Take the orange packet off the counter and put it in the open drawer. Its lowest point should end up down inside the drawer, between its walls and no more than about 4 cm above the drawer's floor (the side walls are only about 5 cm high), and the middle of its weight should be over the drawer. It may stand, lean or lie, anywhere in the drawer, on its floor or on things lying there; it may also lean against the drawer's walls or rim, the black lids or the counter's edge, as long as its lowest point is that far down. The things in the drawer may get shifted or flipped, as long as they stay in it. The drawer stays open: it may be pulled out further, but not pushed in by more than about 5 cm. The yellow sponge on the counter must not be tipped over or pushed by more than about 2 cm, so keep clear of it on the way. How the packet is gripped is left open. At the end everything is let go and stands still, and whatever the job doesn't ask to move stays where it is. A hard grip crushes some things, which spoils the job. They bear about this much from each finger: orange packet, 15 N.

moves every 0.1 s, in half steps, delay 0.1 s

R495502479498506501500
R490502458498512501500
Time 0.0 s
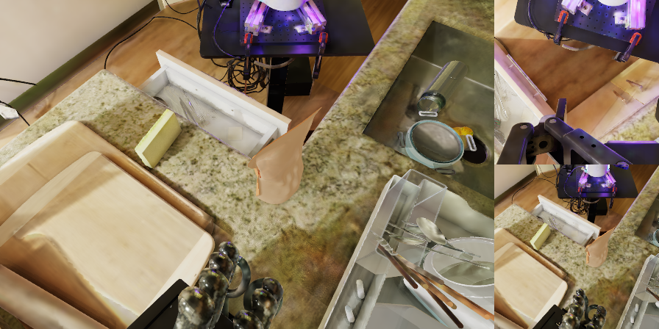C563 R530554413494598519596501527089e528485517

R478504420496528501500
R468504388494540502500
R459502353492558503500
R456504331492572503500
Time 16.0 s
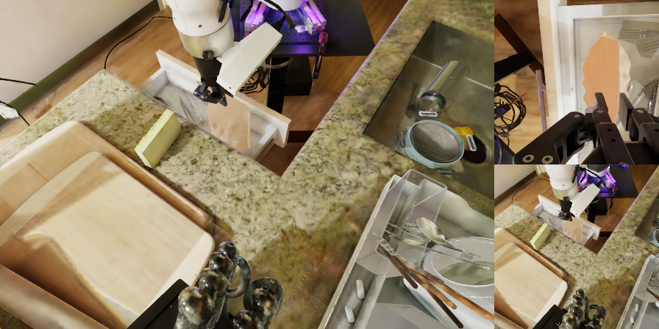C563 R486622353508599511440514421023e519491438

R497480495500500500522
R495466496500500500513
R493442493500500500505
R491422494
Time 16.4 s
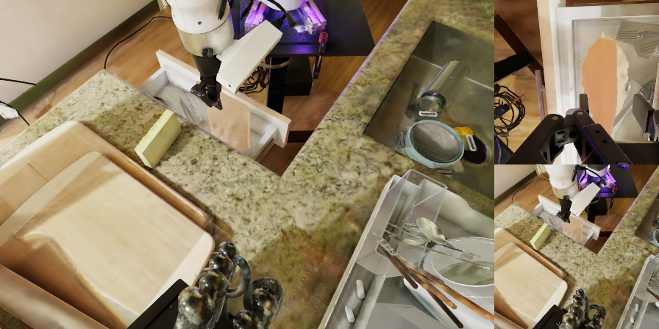C563 R486620353508599510440513421050e520490440

R488408494
R487404495
R483418497
R483434500505500504500
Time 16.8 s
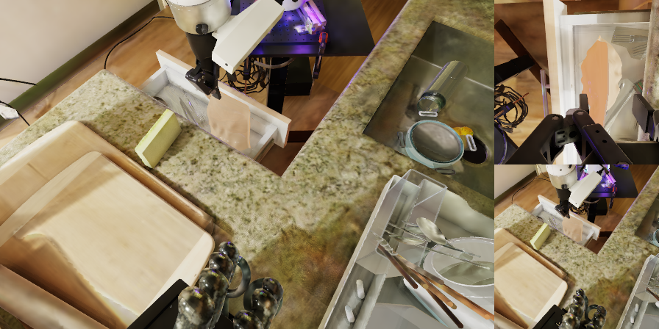C563 R486607351510599508440512421050e520487444

R482460503508500504500
R483480504508500504500
R483492504508500504500
R485496503506500505500
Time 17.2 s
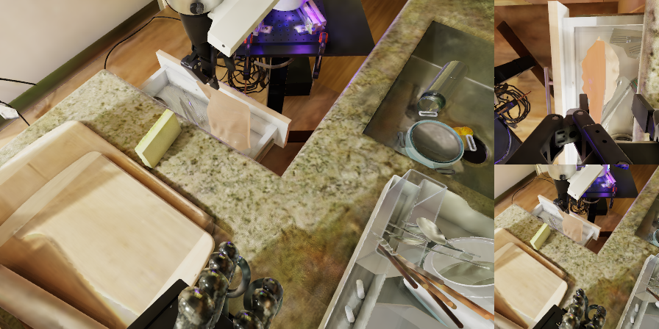C563 R486603351510599508441513421050e520486447

R484496501506500505500
R484496501506500505500
R486496500506502505500
R491498497505502504500
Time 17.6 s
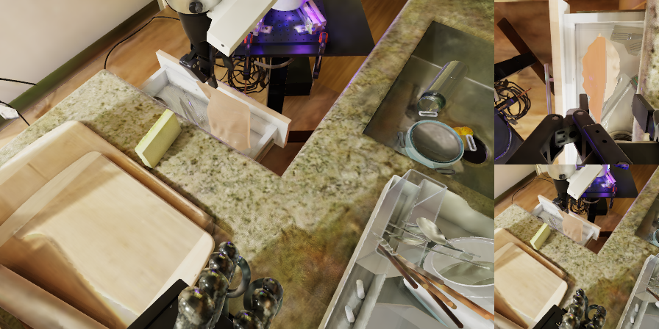C563 R485602351509599509441513420050e520486447

R495502496
R499506496
R502506496
R502504496
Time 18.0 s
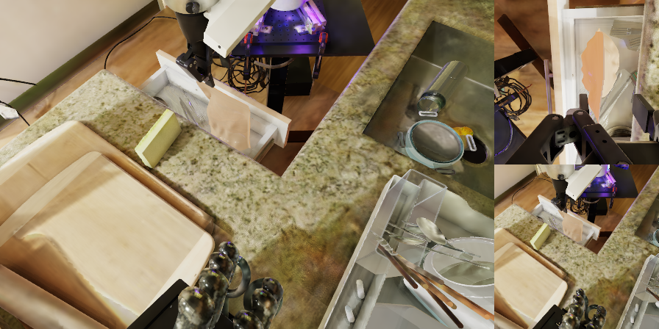C563 R484602351508599511440514421050e520487446

hold
hold
hold
hold
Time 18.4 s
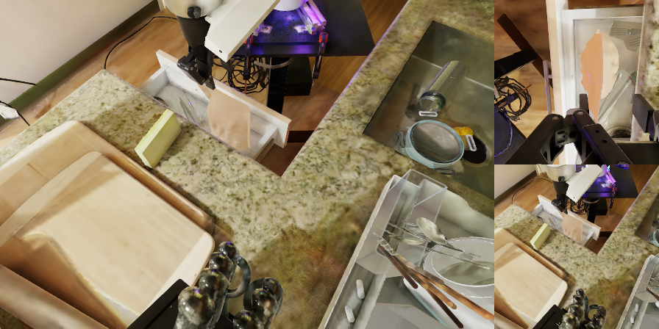C563 R484603351508599511440514421050e520487445

hold
hold
hold
hold
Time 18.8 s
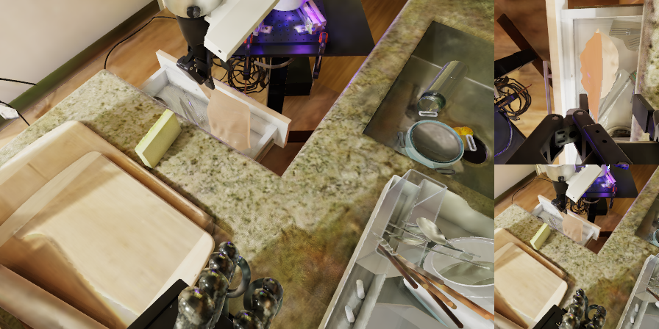C563 R484603351508599511440514421050e520487445

hold
hold
hold
hold
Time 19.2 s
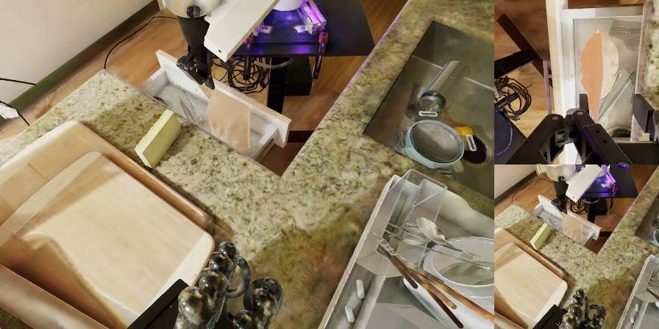C563 R484603351508599511440514421050e520487445

hold
hold
hold
hold
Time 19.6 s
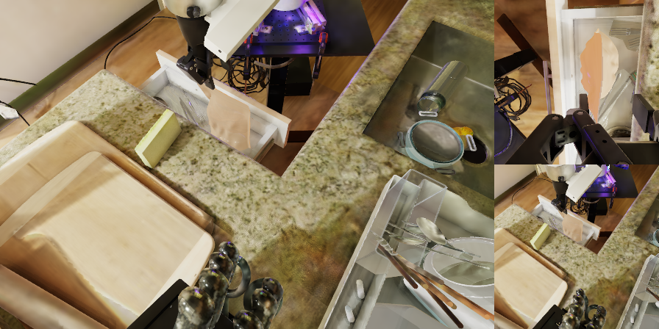C563 R484603351508599511440514421050e520487445

done
